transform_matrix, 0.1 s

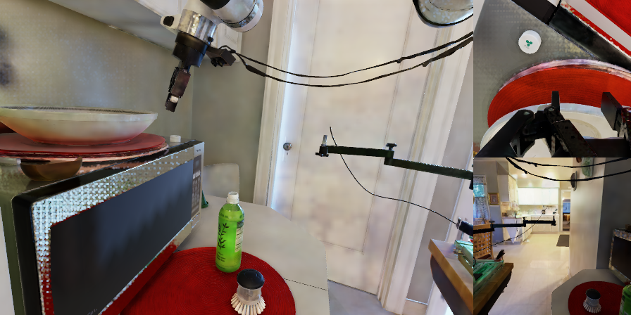R 816 -65 411, 30 9 -95, -61 79 -12, 48. Camera 440 497 428, 31 -93 -21, -94 -33 7
matrix: -0.736 -0.607 0.299 0.816 -0.612 0.786 0.088 -0.065 -0.289 -0.118 -0.950 0.411; gripper: 0.048

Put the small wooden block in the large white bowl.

matrix: -0.696 -0.661 0.279 0.805 -0.658 0.743 0.121 -0.032 -0.287 -0.099 -0.953 0.418
